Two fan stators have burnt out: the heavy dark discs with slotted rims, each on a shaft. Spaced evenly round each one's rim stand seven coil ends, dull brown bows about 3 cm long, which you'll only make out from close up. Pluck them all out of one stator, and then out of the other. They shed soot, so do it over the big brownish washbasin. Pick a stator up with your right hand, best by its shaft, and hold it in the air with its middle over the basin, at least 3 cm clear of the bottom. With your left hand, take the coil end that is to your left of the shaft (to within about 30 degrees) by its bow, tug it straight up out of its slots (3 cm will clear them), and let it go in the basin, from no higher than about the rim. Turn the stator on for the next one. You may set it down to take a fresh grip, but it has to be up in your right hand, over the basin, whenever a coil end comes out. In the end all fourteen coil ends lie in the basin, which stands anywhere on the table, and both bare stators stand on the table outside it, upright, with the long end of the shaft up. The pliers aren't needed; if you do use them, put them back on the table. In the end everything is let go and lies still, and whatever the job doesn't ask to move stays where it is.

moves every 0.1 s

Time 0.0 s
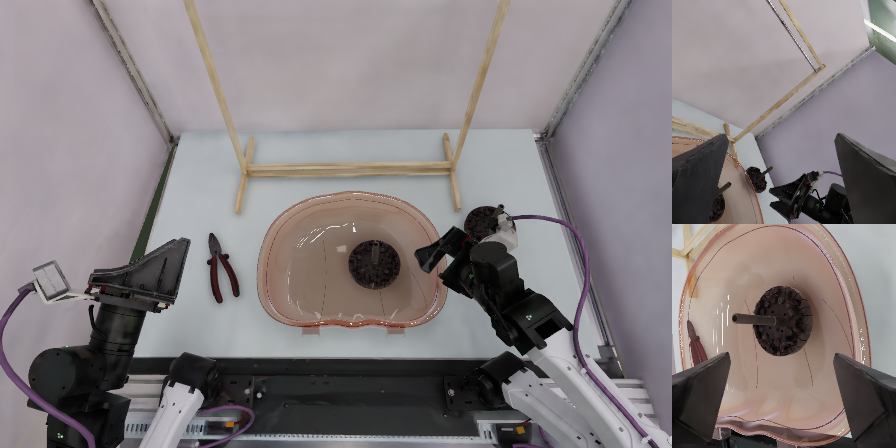C558 R544693351474552582577562485086 L439625326523467591550423459086

R491503501498498494464 L507505511493503499460
R481507502496495487464 L514510522486506499460
R473508504495493481474 L521516532479508498468
R472502507497494479500 L526519537475510498495
R476495510500496479500 L527521534474510497500
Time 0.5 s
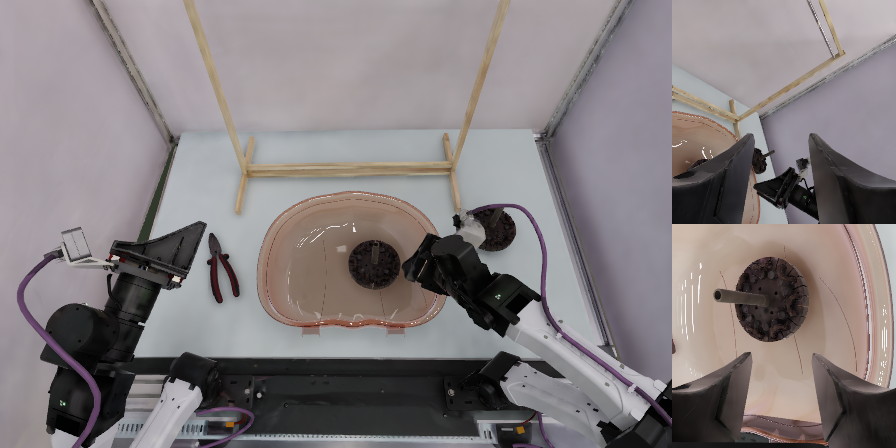C558 R534701350477565572588546487050 L444631336529486595547416473044

R479493510502496479500 L525520529475509496500
R479493510502495478500 L523518525476508495500
R479496510501495477500 L523518523477508494500
R479498509500494477500 L524520521476508494500
R479498508500494476500 L524521521476508494500
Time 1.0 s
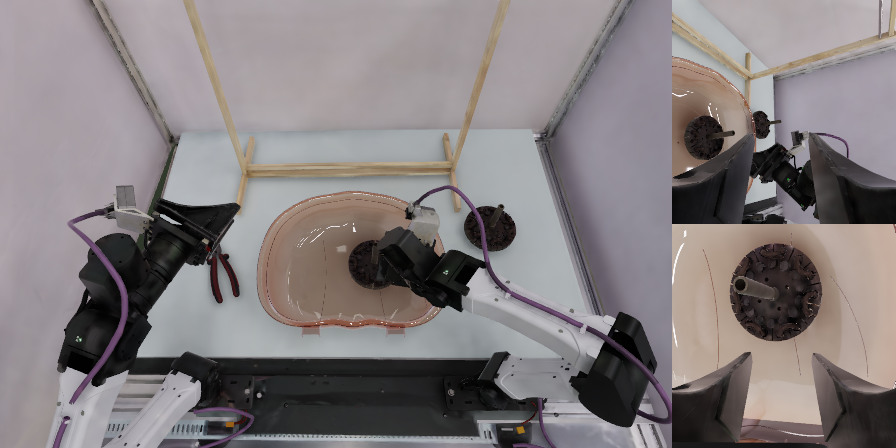C558 R523704352487573567598521495050 L453640348537516592543410499044

R480498508499494476500 L523521519476507494500
R479498507499493476500 L523521518476506494500
R489496506501495482500 L522522516476505494500
R499493503502497488500 L522521515476504494500
R508490502503499492500 L522522513476503494500
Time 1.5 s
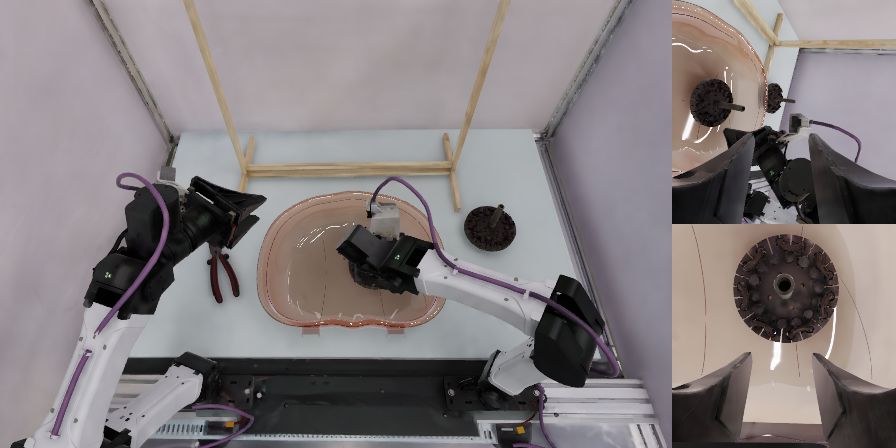C558 R515707353498578563600501502050 L461652358541544580539412528044

R507487503504500495500 L522522512476503494500
R504486504505500497500 L522523510476502494500
R503486505505500498500 L522523509476502494500
R501487504504500498500 L522522507476501494500
R501490502503500499500 L522523506476500494500
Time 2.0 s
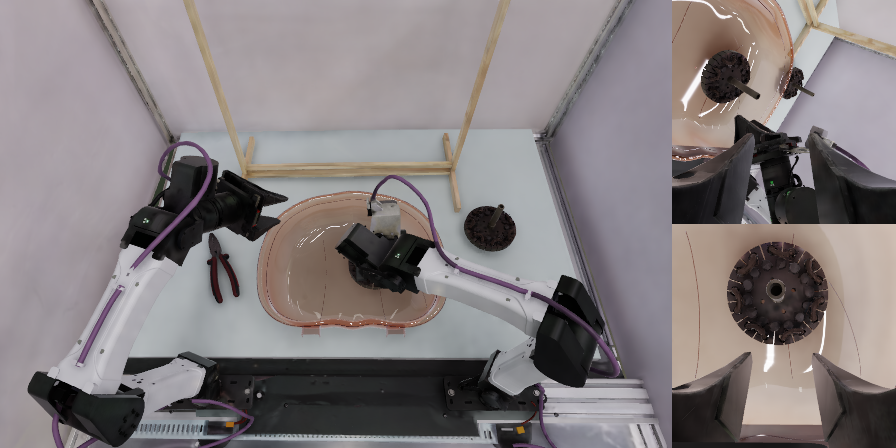C558 R516705354500576565600498502050 L468665365543566561537425555044

R500495501 L521525505475499495500
R501499499 L520526504474499496500
L520525503474498496500
L520526502474498496500
L519528500474497497500
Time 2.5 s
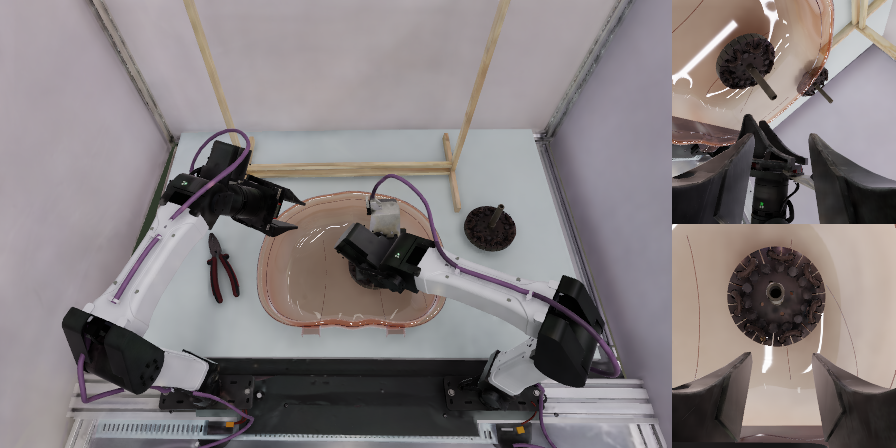C558 R517704354501575566600497502050 L474679369543582538533446577044

L519528498474496497500
L518528498474495498500
L517528496473495499500
L513516495480496499500
L511515494482496499500
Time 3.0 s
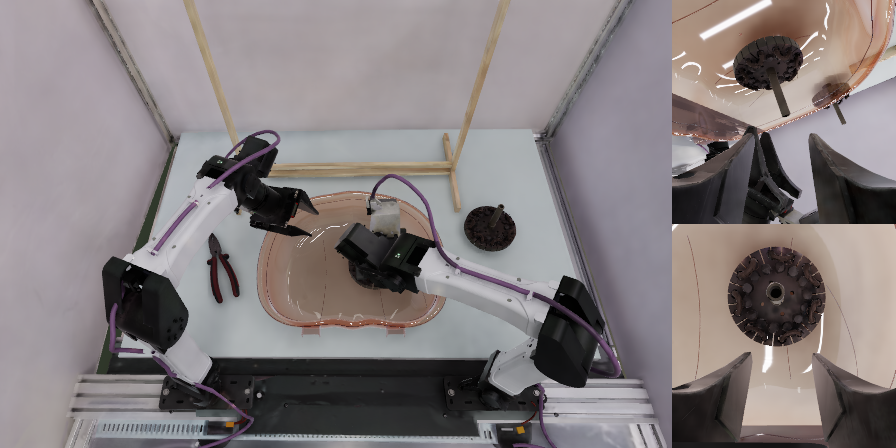C558 R517704354501575566600497502050 L480692371541590516529471591044

L510512492483496499500
L510512493483496499500
L509509493486497499500
R500502500 L507508492487498499500
R500502500 L507505491489498499500
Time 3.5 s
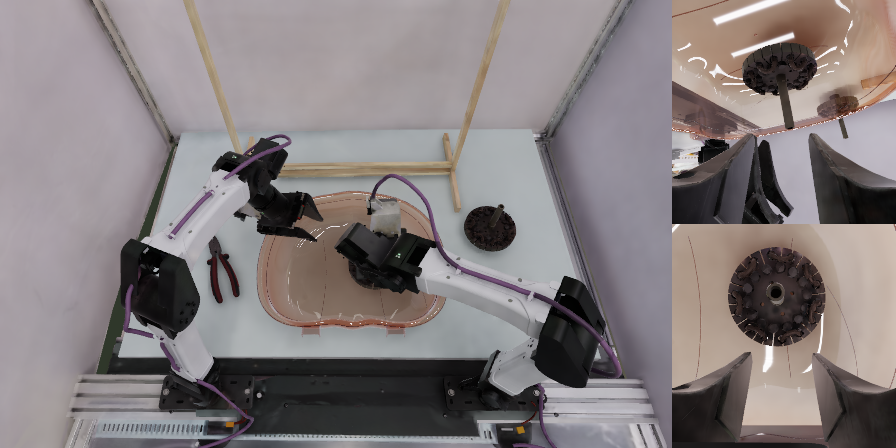C558 R517703354501575566600497502050 L482698371539592504525485596044

R500502500 L507504492489498499500
L507505492489498499500
L507505493490498499500
R500502500 L506504493490498499500
L506504493490498499500
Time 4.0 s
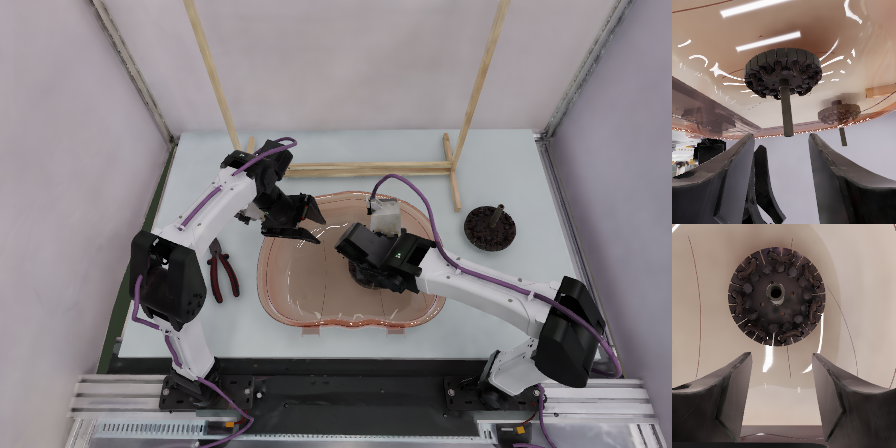C558 R517703354501575566600497502050 L483701371539592498523492597044

L506501493491499499500
L505499492493499499500
L504496492495499499500
L503494492495500499500
L503494492496500499500
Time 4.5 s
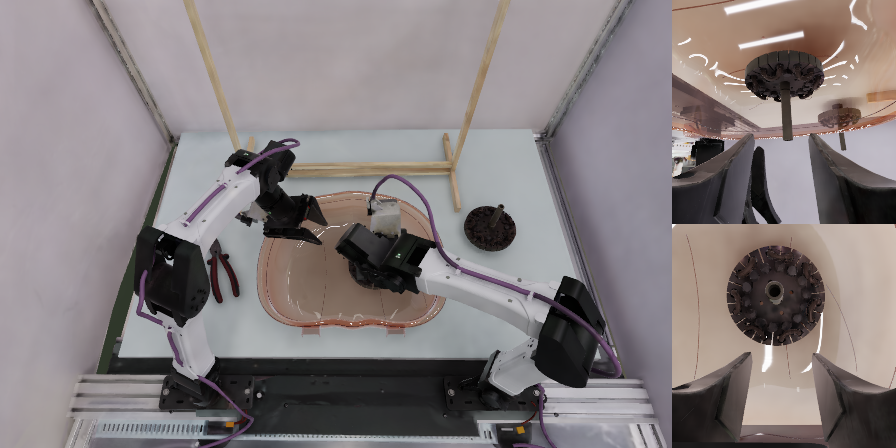C558 R517704354501575566600497502050 L484703371539592495522496597044

L502494492496500499500
L502497493496500499500
L501498494497500499500
L501498497
hold
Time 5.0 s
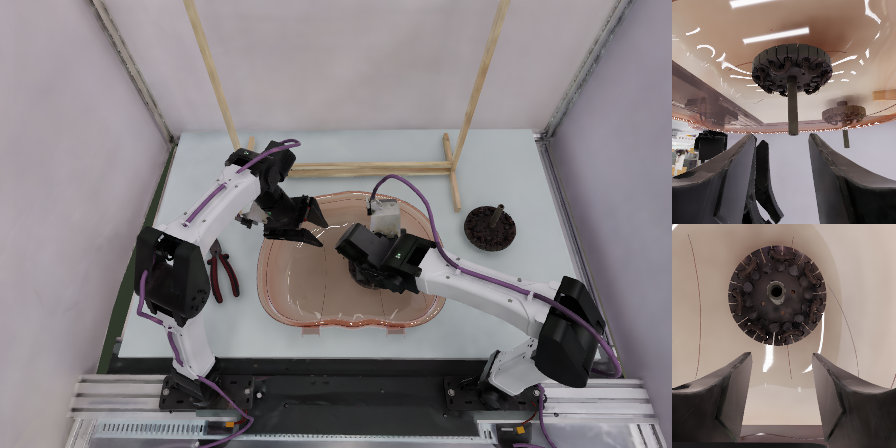C558 R516704354500575566600498502050 L484702369539592492522499597044

hold
hold
hold
R499509512501500501500
R497517523501500502500
R496520527
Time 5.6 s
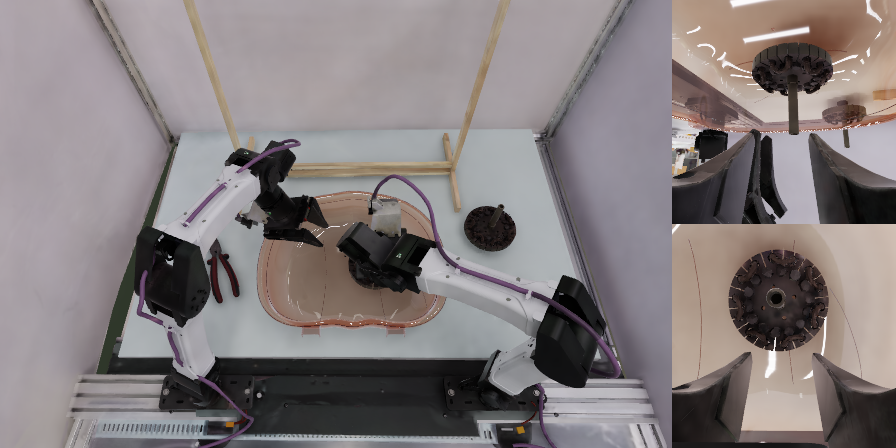C558 R517706357500575566600500501050 L485701369540591491522499597044

R495522529
R493523526501497500500
R493523522500497500500
R495518517
R494514515
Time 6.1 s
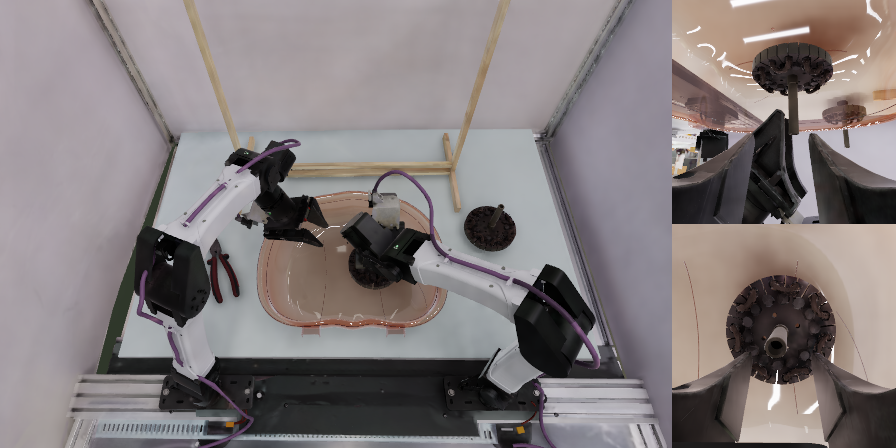C558 R516712365498575567600502501050 L485701369540591491522499597044

R495513512
R497515511
R499516510499498498500
R500516510499498497500
R499515510499498498500
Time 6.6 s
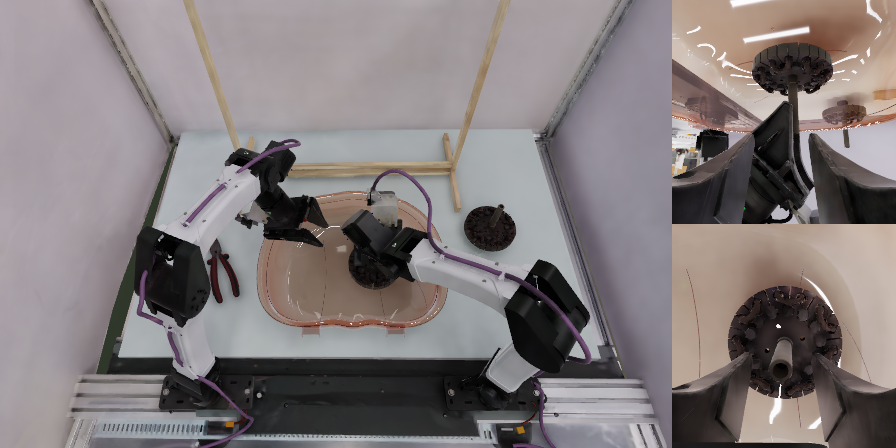C558 R515714368497574567600503502050 L485701369540591491522499597044

R499514510
R499513507
R500510505
R500509503
R500508503499499497500
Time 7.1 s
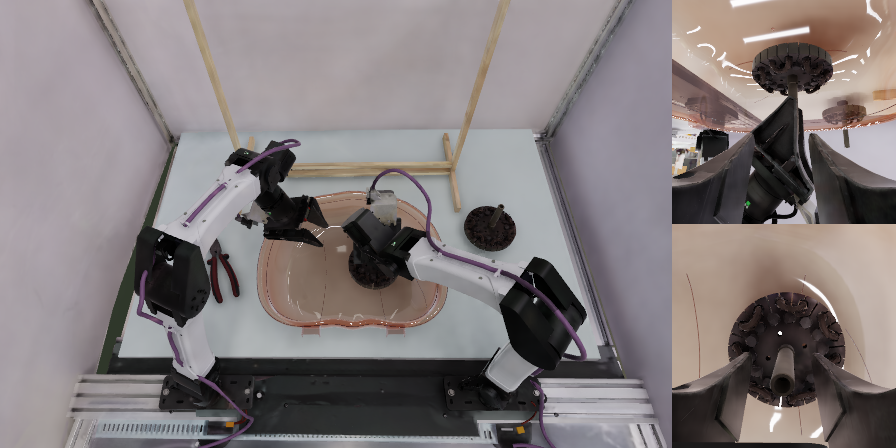C558 R515716369496574567600503502050 L485701369540591491522499597044

R500509503499499497500
R501509503499500497500
R501507502
R501503502
R501499502
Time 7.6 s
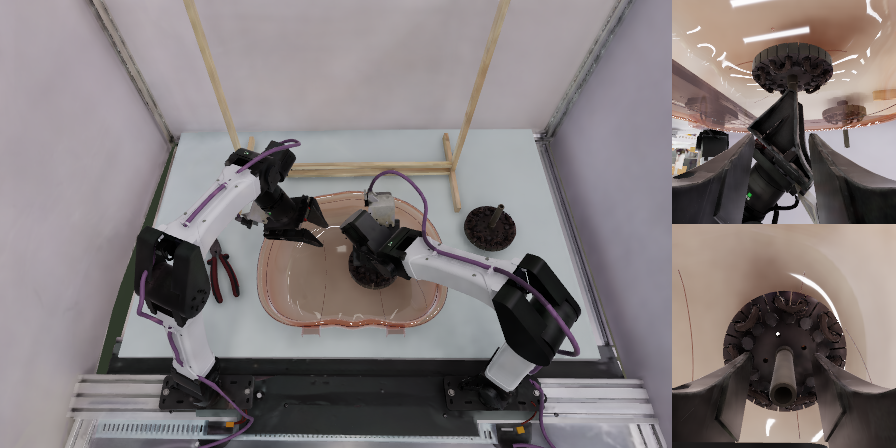C558 R515718369497575566600501503050 L485701369540591491522499597044

R500498502
R500498501
R500498501
R500498501
hold
R500498501
R500498501
hold
R500498501
R499499501500500500460
R499499501500500500460
R499499501500500500461
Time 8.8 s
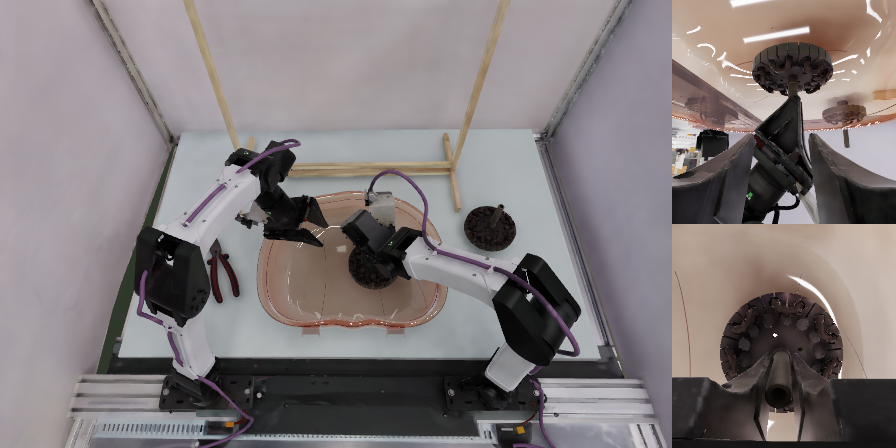C558 R515718369498575566600500502015 L485701369540591491522499597044

R498499500500500501485
R498499500500500501485
R498499500500500501485
R498499500
R498499500
R494485506504500504490
R491471512508501506490
R487458517511501509490
R487458517511502509490
R492453511509507507490
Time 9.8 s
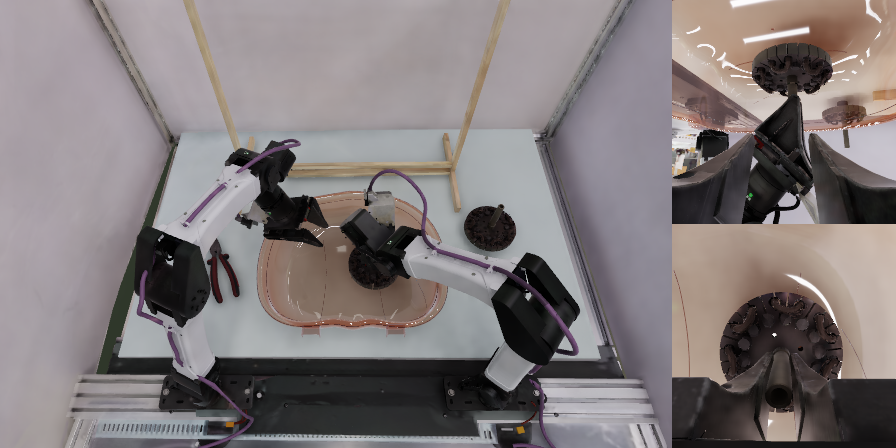C558 R515718369499576565600499502015 L485701369540591492522499597044

R496447505508513506490
R500444500507516504490 L508499498
R501441500509518504490 L515499497
R501443502511517504490 L519498496
R502450508513514504490 L515498498
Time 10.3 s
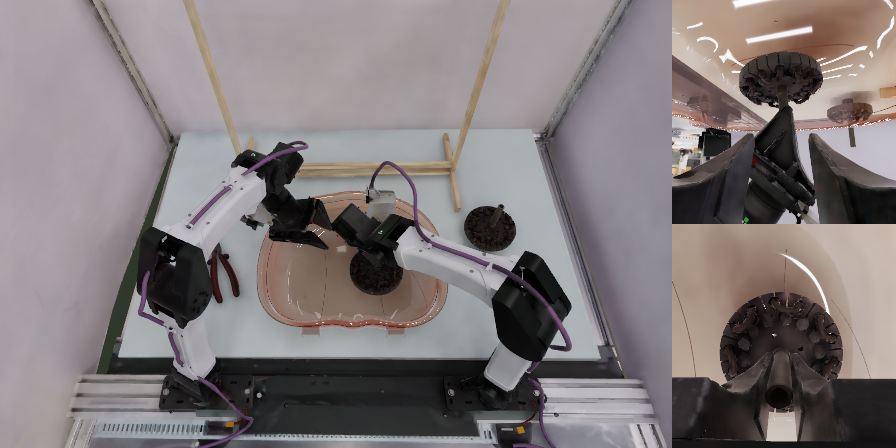C558 R516713364509581558599496490015 L488701367539592491524499597044

R504454510513513502490 L512499501499497500500
R506456510513512501490 L509501502499496500500
R505456510513511501490 L510501502499497501500
R504454510514510502490 L511501501
R503454510515509502490 L511501501
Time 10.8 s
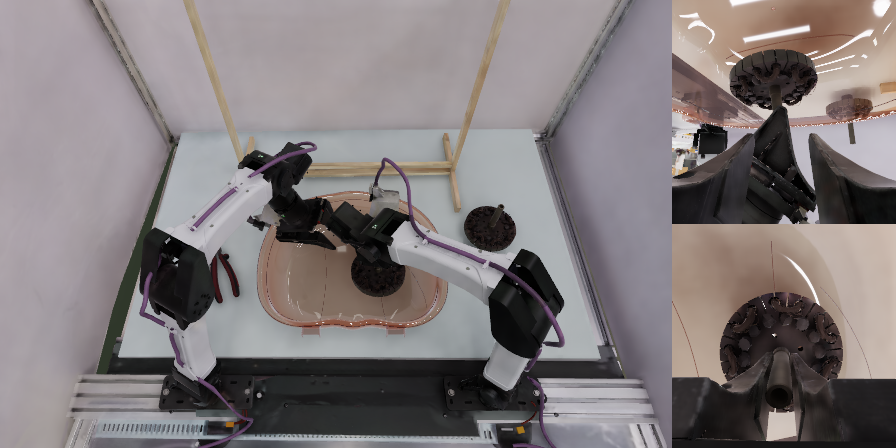C558 R517711362516582555598494481015 L492700366540592492523498597044

R504454510514509501490 L510503501
R504457510514508500490 L508505501498498501500
R505459511514506500490 L506505502498498501500
R505462512515505500490 L504505503
R506463512515503500490 L502504504
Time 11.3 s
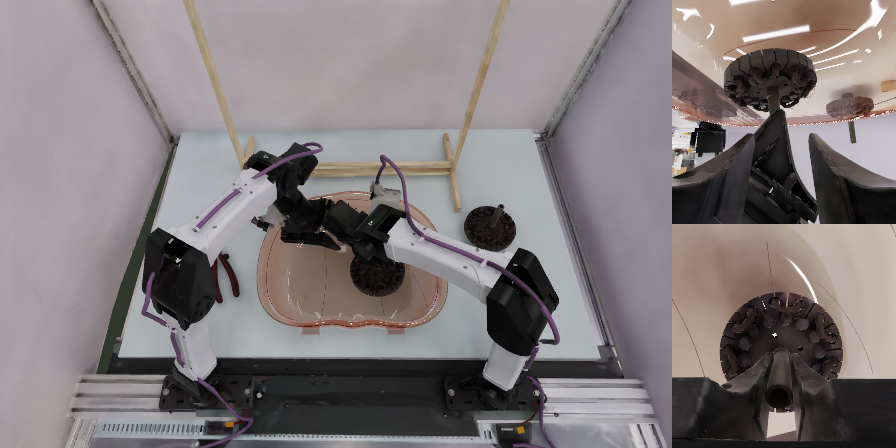C558 R517709362519582554597493476015 L494699366539592492522499597044

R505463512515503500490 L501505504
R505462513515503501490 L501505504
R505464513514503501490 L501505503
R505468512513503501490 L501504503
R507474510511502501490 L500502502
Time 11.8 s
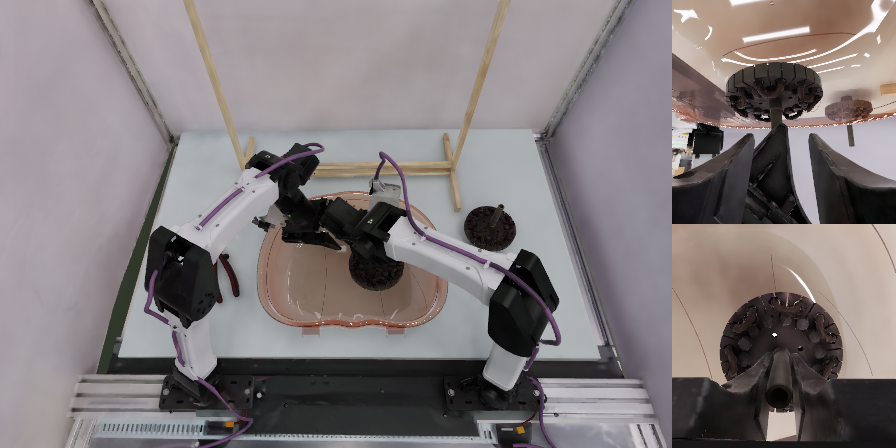C558 R517704364520579559596495474015 L495701366539592491522500598044

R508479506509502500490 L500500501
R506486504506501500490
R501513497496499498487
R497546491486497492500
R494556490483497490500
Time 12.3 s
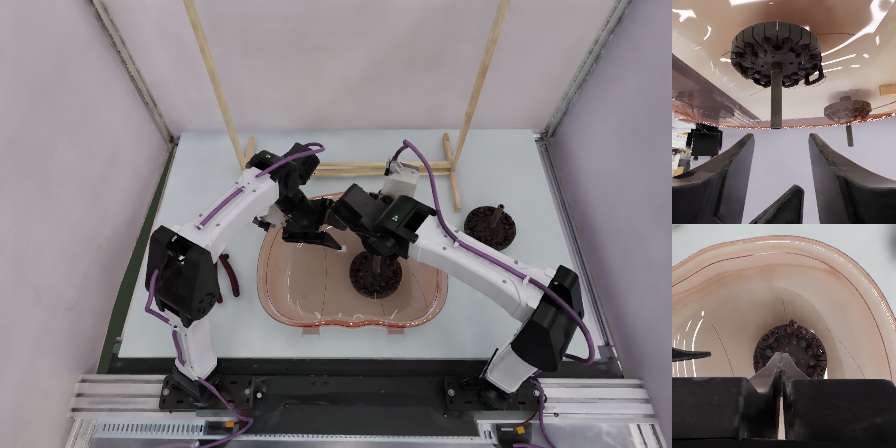C558 R519688368518567572595506470000 L495701366539592491521500598044

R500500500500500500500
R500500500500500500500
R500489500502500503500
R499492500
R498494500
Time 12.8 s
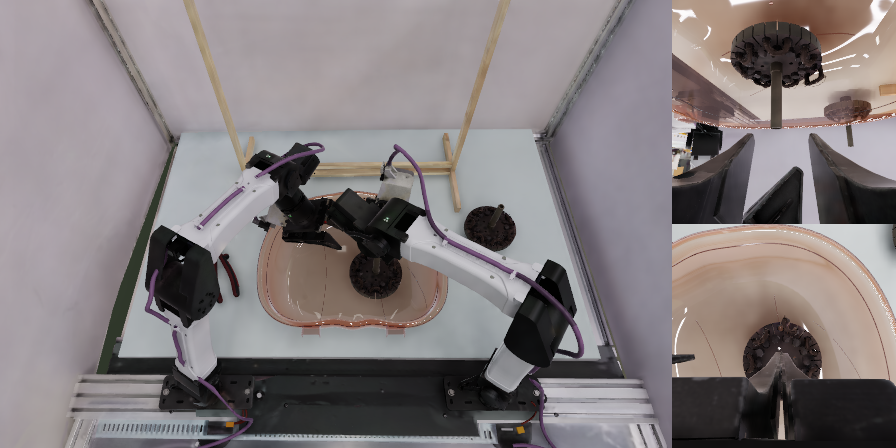C558 R520692368521568571595502470000 L495701366539592491521500598044

R498494500
R498494500
R498494500
R498494500
R498494500
R499495500
R499497499
R500498499
hold
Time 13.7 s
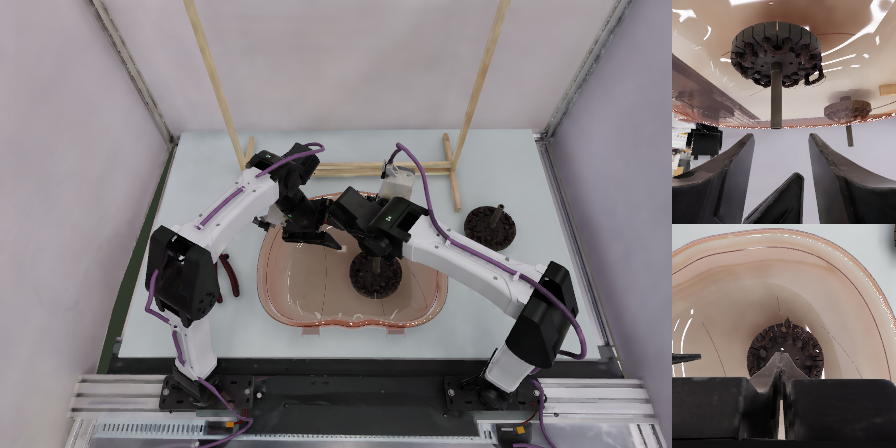C558 R519690368520567571595504470000 L495701366539592491521500598044

hold
R500502499
R500502499
R500502499499500500540 L486497503
R500502499499500500540 L471494505
R500502499499500500540 L459491507
R500502499500500500512 L465490504
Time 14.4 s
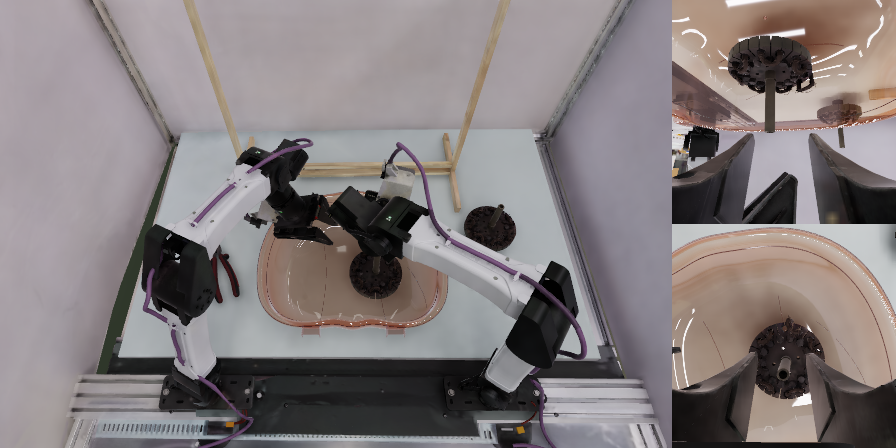C558 R519690368519567571595504470044 L488701370539592493518500598044

R498513494498501500508 L464487499
R495524488496502500500 L465484495500504499500
R493535483494503500500 L458482496500504498500
R495534485494502499500 L466483497500503498500
R495541483493503498500 L480484495501504498500
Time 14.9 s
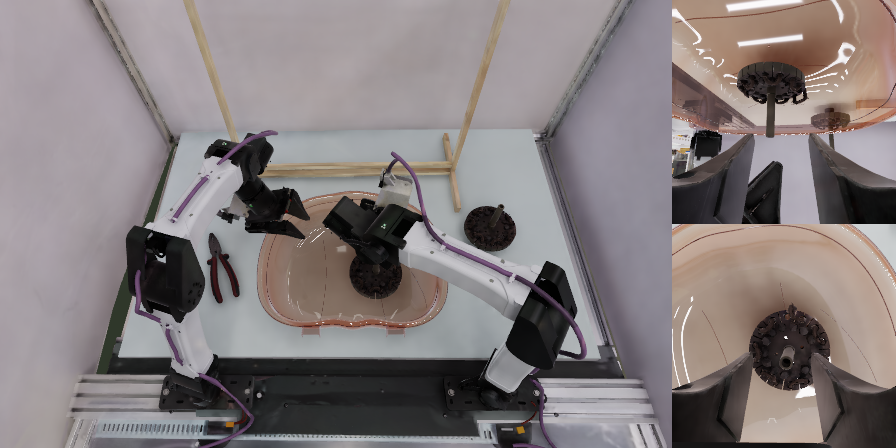C558 R517694365518570569595506469049 L473699373538592492517501599044

R494547482493504498500 L497485492501505497500
R493550481492504497500 L503486491502505497500
R494553487492504497500 L503487493502504497500
R497548495494504498500 L503487493502503497500
R500544500495504498500 L503488494501503497500
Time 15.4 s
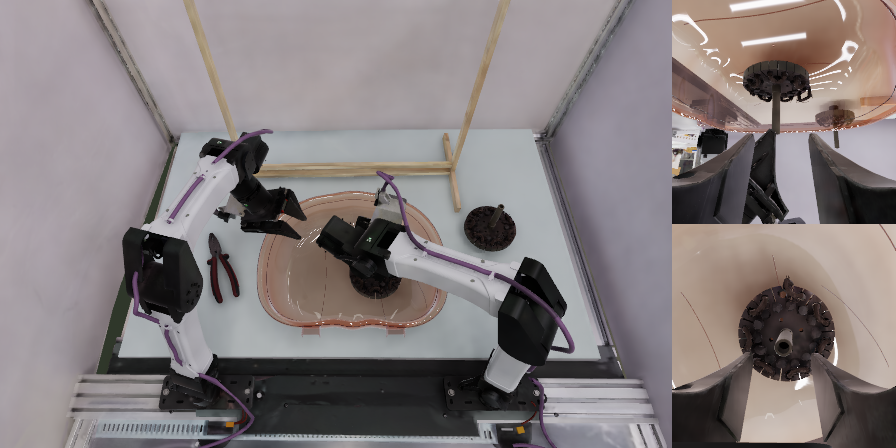C558 R516706360521574564594503466049 L473697371538592492520500598044

R500536501497503498500 L502491496
R501531505498502498500 L502496499
R503529506498501498500 L501501499
R505527507498501498500
R506527508498501497500 L500502501
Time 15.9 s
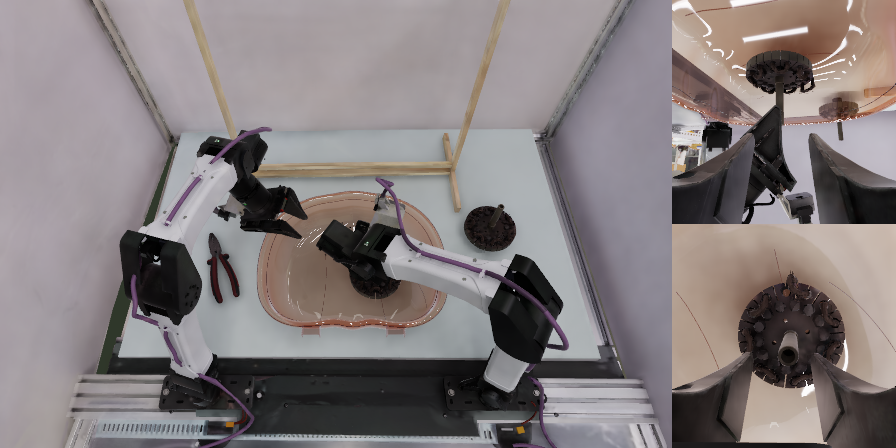C558 R515711361520574564593506464049 L473695371540591492521499598044

R507526508497501496500 L500502501
R507526507497500495500 L500502501
R507527506497500495500 L500502501
R508525504497499495500 L500502501
R507523502497499495500 L500502501
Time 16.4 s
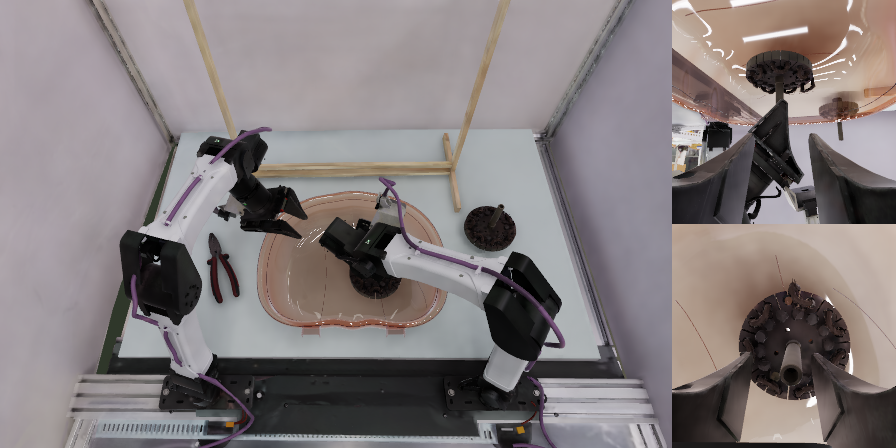C558 R515713363520574564593507463049 L473695371540591492521499598044

R507521501497499495500 L500502501
R506520501497500495500 L499502501
R507520500497500494500 L500502501
R507519500497500494500 L500502501
R507517499497500495500 L500502501
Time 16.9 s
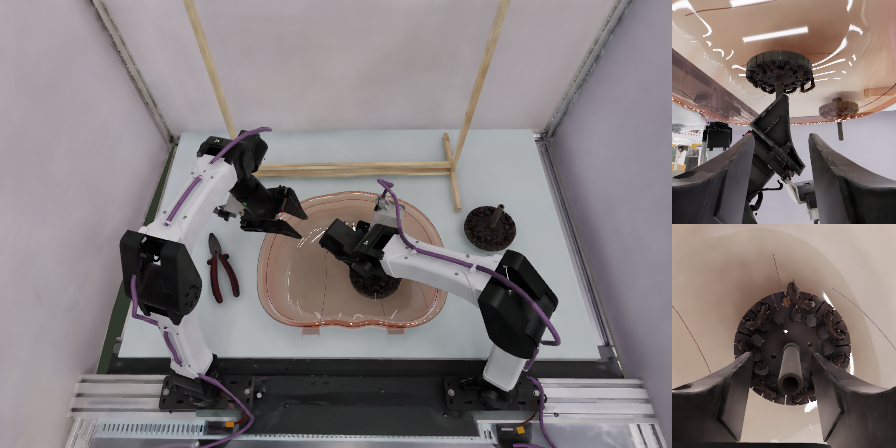C558 R516716363522575562593503464049 L473695371540591492521499598044

R505510500498500497500 L500502501
R502503501 L500502501
hold
hold
hold
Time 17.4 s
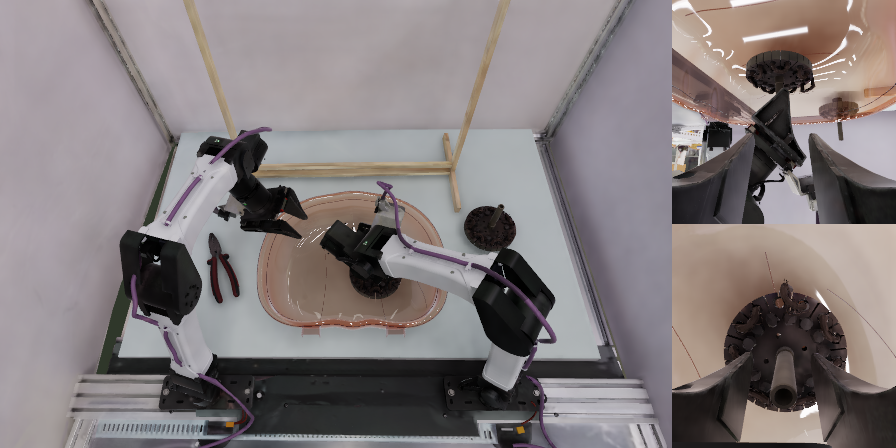C558 R517718363523575562593501464049 L473695371540591492521499598044

hold
hold
R500499499500500500460
R500499499500500500460
R500500499500500500462
R498499500500500501485
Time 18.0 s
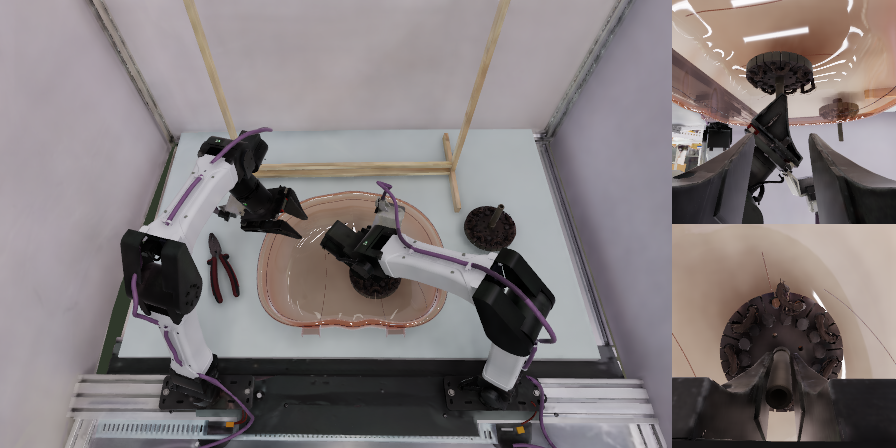C558 R517718363524575561593500464015 L473696371540591491521500598044

R498499501501500501485
R498499501501500501485
R498499501
R498499501
R496485506504501503490 L510502498
R494471511508502504490 L520505497
R493460515511502506490 L527507495
R495454512508499503490 L531510495
R498449510505497502490 L529513496499497501500
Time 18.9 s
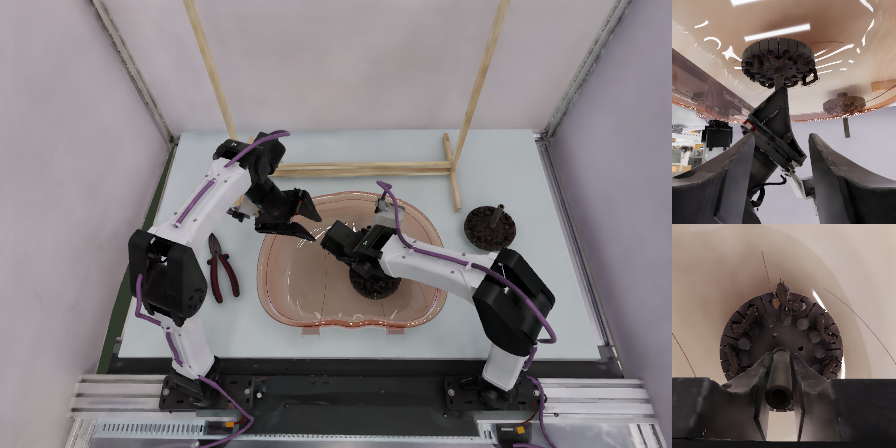C558 R517718362523576560593499464015 L482696369541591492524498597044

R499445509504496501490 L525515496499496502500
R500446512507497501490 L515513498498496502500
R502446515509497500490 L512512499499496502500
R503447516510498500490 L509511500499497502500
R503446516510497501490 L510511499499497502500
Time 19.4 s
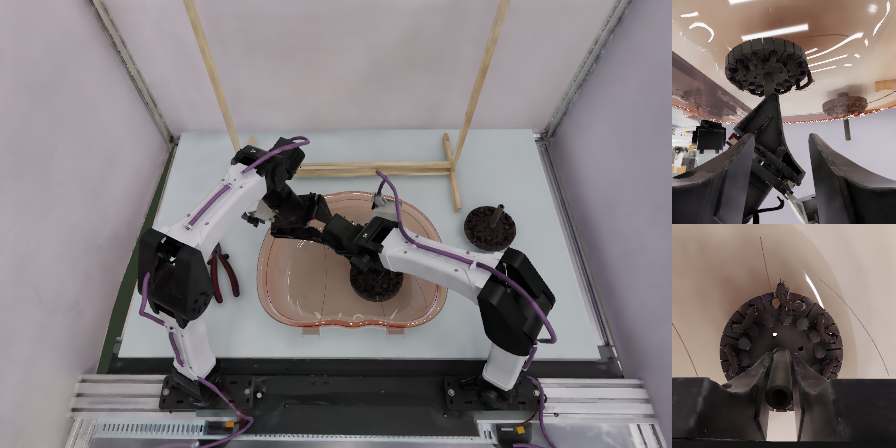C558 R517714361523580555595494470015 L490698368540591492522498598044

R502446517510498501490 L509511498498498502500
R502448517511498502490 L508510498
R502448516511498502490 L507510498
R502449515511498502490 L506509499
R503449514511498502490 L507507499
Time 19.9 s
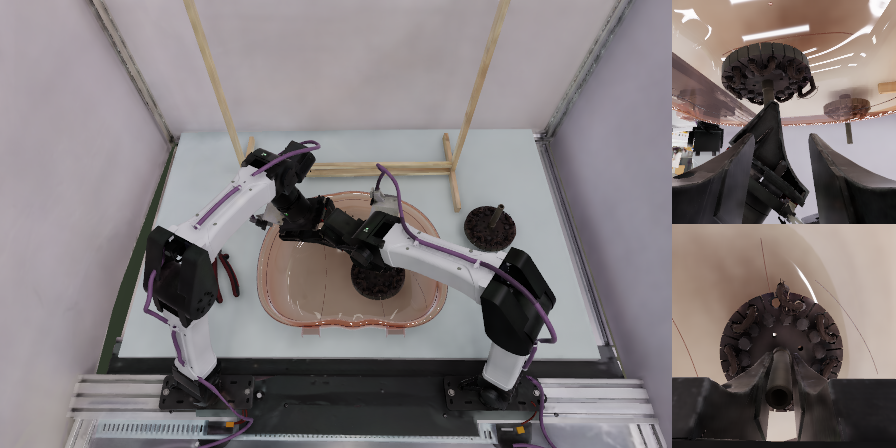C558 R517712361522581554596492473015 L494700367540591491522500598044

R503449515511499502490 L505507499
R502451516512500503490 L502506500
R502452516512500503490 L499505501
R502454516513501503490 L498504501
R502455515512501503490 L498504500
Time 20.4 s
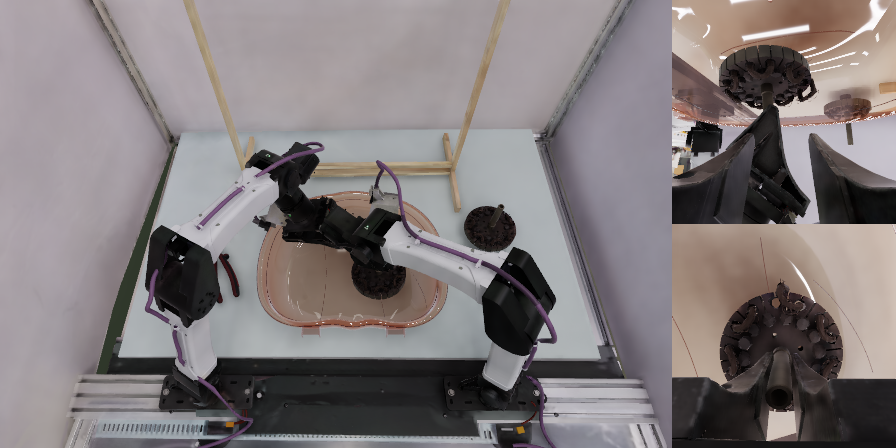C558 R518711361522581554596491474015 L495700367540591491521500598044

R502455515512501503490 L498504500
R501457515512501503490 L498504500
R502463514512501503490 L498504499
R504470511511501502490 L498504499
R506478508509501501490 L499503499
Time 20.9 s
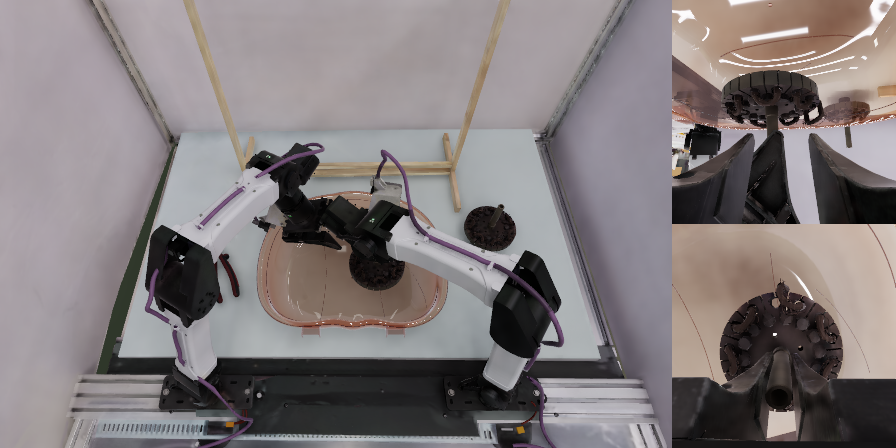C558 R517702363519579558597496474015 L495701367539592491521500598044

R504486507507501500490
R501494507504501500490
R498500506
R496503504
R495503503
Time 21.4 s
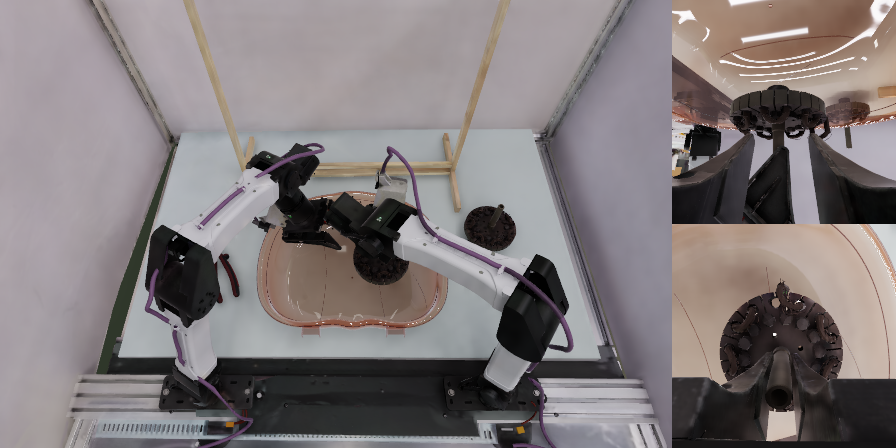C558 R519699364520576562596496474015 L495701367539592492521500598044

R495503503
R495503503
R495503502
R496503502
R497503501
R498504501
R499504500
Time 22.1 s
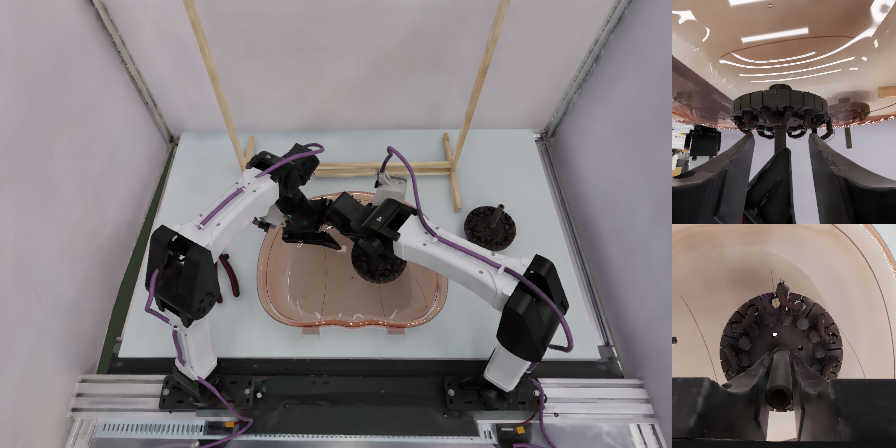C558 R518699365519576562596498474015 L495701367539592491521500598044

R499504500
R499504499
R499504499
R500504499
R500502500
hold
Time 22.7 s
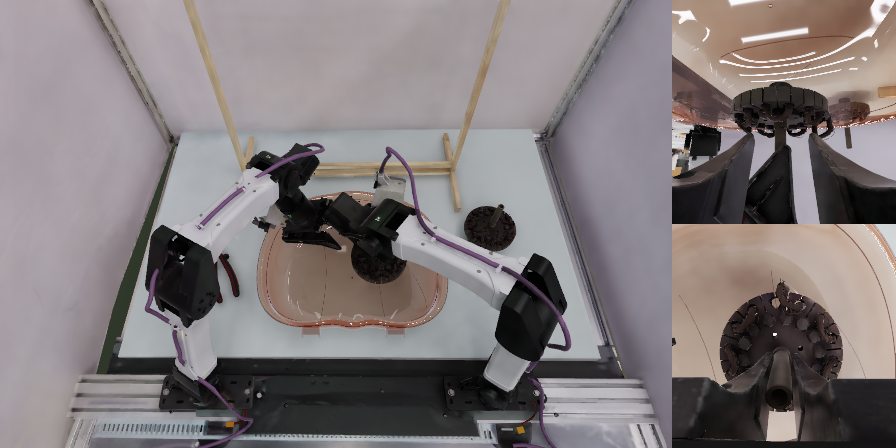C558 R518699365519576562596497474015 L495701367539592491521500598044

hold
L508508497
L514514495
L515515495
L517513496
L515510500
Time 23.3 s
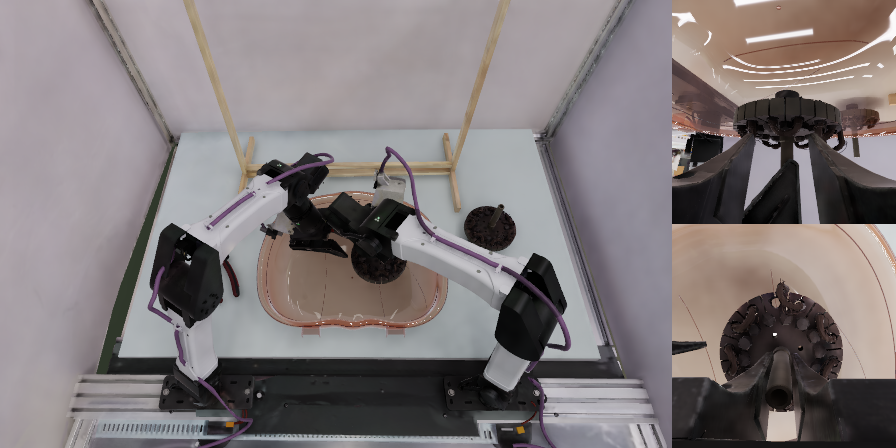C558 R518699365519576562596497474015 L498706364538592489521502598044

L514509501
L513508501
L511507501
L507507501
L505507502
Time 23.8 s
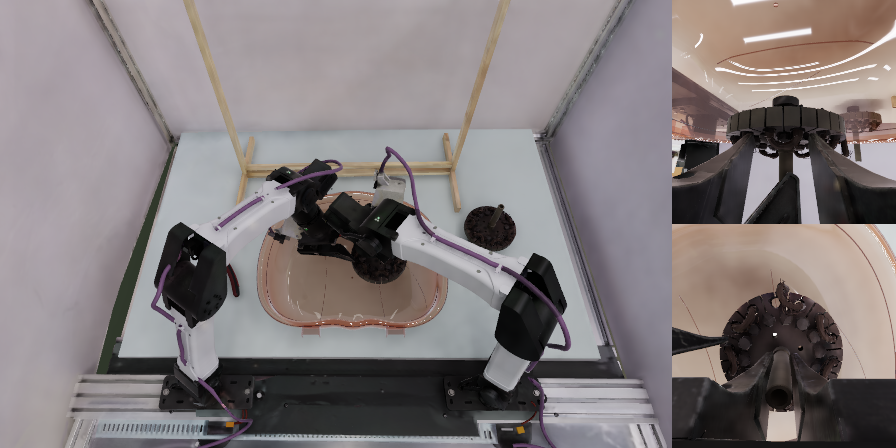C558 R518699365519576562596497474015 L502710363538592490521502598044

L503508502
L504507502
L503505502
L503503501
L502502501
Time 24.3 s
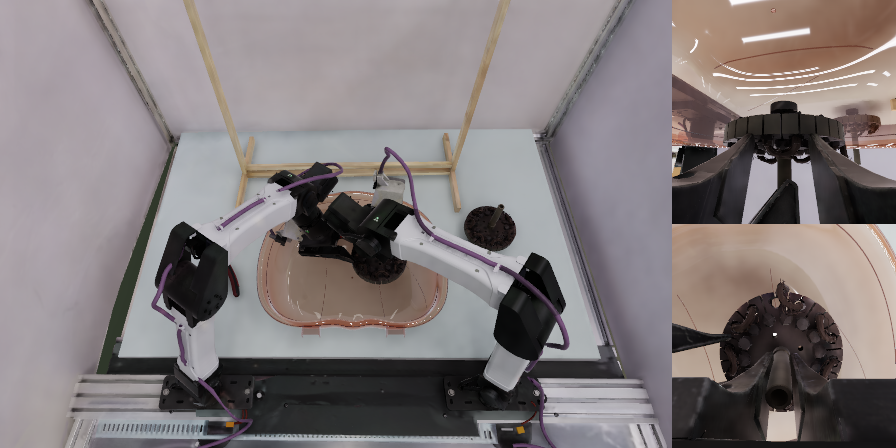C558 R518700365520576562596496474015 L502712364539592491520501598044

L502502501
L502501500
L501501500
L501501500
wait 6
L500501501501500500460
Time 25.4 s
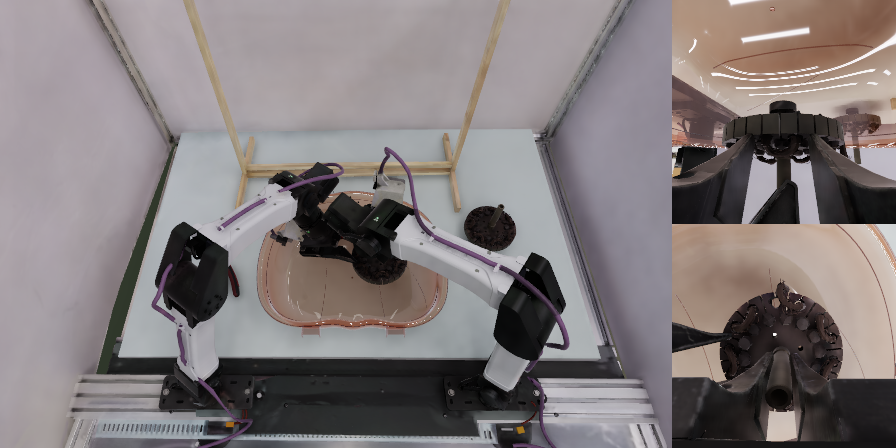C558 R518700365520576562596496474015 L503712364539592491521501598037

L500501500501500500460
L500500501501500500470
L499500501501500500471
R499498500 L499500501501500500471
R499501500 L499492501
R499504501 L499484501
R499504501 L499483501
R499506501 L499478502
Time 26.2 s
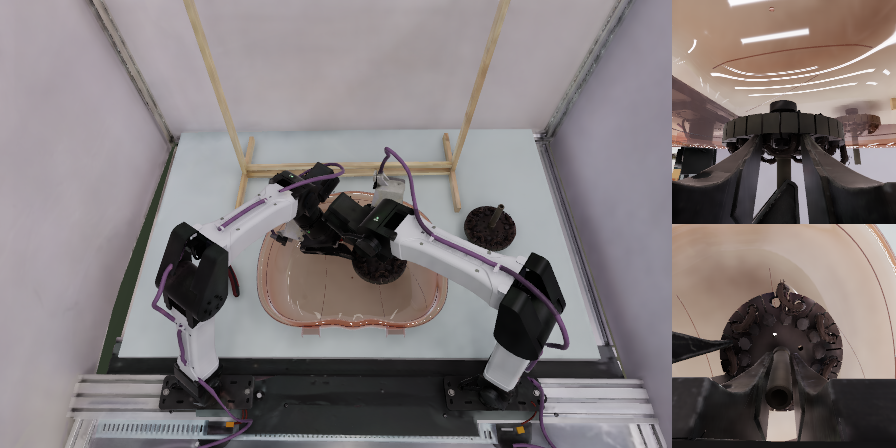C558 R518700365520576562596496474015 L503712364538592492520500598030

R500508499 L501474501
R501510498 L502472501
R503511497 L504471499500501497490
R504513496 L506470498499501495490
R505514496498501497490 L507469497498501494490
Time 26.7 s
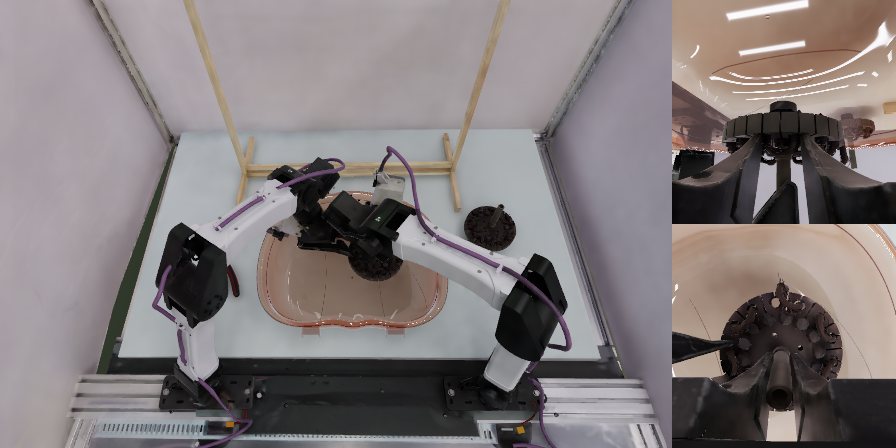C558 R516699366517575564596500474015 L501710365533594494520499598030

R506516495498501496490 L508468496498501493490
R507516495497501496490 L509466496498501493490
R508517495497501496490 L509466496498501492490
R508517495497501495490 L510467495498501491490
R508516494496500495490 L511468494498502490490
